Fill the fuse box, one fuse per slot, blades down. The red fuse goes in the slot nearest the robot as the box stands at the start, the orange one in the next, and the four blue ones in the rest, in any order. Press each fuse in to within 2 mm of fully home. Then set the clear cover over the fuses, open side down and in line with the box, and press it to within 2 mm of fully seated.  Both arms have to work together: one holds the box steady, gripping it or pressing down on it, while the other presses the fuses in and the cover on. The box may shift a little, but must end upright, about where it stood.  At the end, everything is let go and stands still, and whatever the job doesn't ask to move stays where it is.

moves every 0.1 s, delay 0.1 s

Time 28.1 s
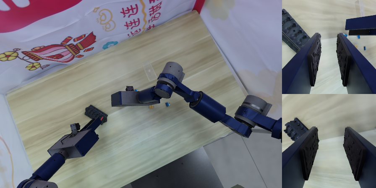C580 R486701271459591499591541508031e584649250 L462687254539572557580442518019e473675172

R562501501502497475500
R560503501502497476500
R541512501501497483500
R524520501500498490500
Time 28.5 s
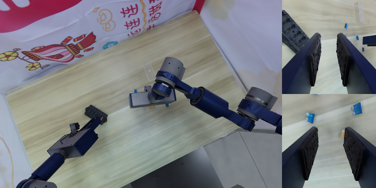C580 R511703272493600500599507514031e583644255 L462687254539572557579442519019e473675173

R511520500500500495500
R503515499
R500507499
hold
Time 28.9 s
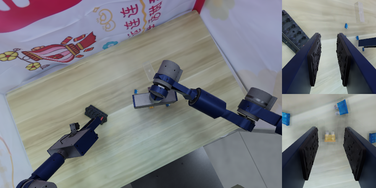C580 R516710272500600501599499514031e584645254 L462687254539572557579442519019e473675173

hold
hold
R499505500
R499509500
R499514499
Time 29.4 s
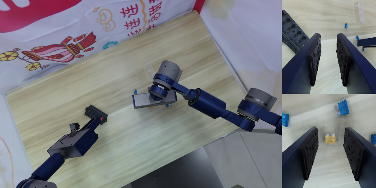C580 R516711272500600501599500514031e584645254 L462687254539572557579442519019e473675173

R499518499
R500513499
R500506500
R500502500
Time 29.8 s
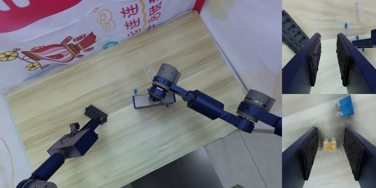C580 R516717272501600500599499514031e584647253 L462687254539572557579442519019e473675173

hold
hold
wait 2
R499502499
R499504499
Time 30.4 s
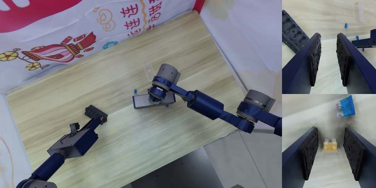C580 R516717272501600501599499514031e584647253 L462687254539572557579442519019e473675173

R500502499
hold
hold
hold
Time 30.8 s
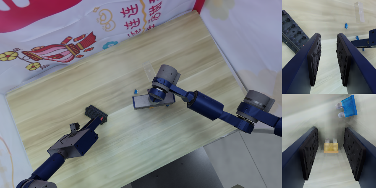C580 R516718272500600501599500514031e584647253 L462687254539572557579442519019e473675173

hold
R500500500500499500481
R500500500500499500481
R499500500500500501492
hold
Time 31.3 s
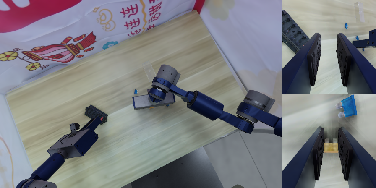C580 R516718272500600501599500515016e584647253 L462687254539572557579442519019e473675173

hold
hold
R500496500500500500506
R500492500
R497483499499503501500
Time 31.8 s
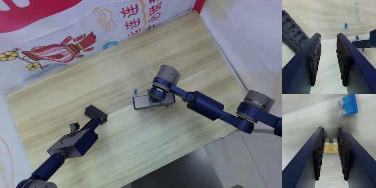C580 R516717271500600501599500515016e584647253 L462687254539572557579442519019e473675173

R494475499499506503500
R484477496497517508500
R476482493494527512500
R469485490489535515500
